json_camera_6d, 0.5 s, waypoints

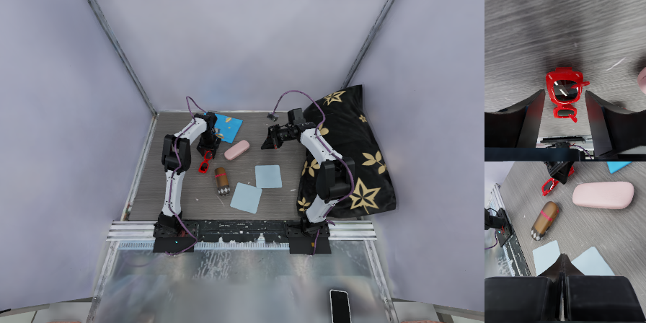R 101 -72 926, -84 11 53, 47 -34 81, 0. L -192 -38 1100, 1 51 86, 97 22 -14, 61. Camera 954, -1 -50 -87
{"right": {"position": [0.101, -0.072, 0.926], "rotation": [-0.270, -0.933, -0.238, 0.473, -0.344, 0.811], "gripper": 0.000}, "left": {"position": [-0.192, -0.038, 1.100], "rotation": [0.258, -0.832, 0.491, 0.966, 0.220, -0.136], "gripper": 0.061}}

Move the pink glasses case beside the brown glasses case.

{"right": {"position": [0.102, -0.073, 0.926], "rotation": [-0.270, -0.933, -0.239, 0.473, -0.344, 0.811], "gripper": 0.000}, "left": {"position": [-0.121, -0.082, 1.075], "rotation": [0.504, -0.826, 0.250, 0.853, 0.432, -0.292], "gripper": 0.070}}
